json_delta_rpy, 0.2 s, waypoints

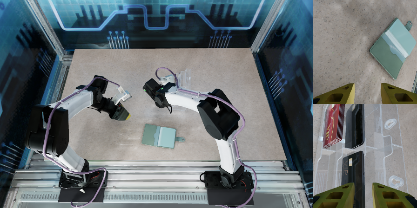R 387 -107 89, 62 -45 -64, -6 -84 53, 18. L 271 134 92, 0 -69 -73, -75 -48 46, 29. Camera -169 -12 933, 51 1 -86, 1 -100 -1

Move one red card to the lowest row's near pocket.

{"right": {"position": {"x": 2.1, "y": 3.4, "z": 18.1}, "rotation": {"roll": -0.1, "pitch": 0.0, "yaw": 0.0}, "grip": 0.23}, "left": {"grip": 0.30}}
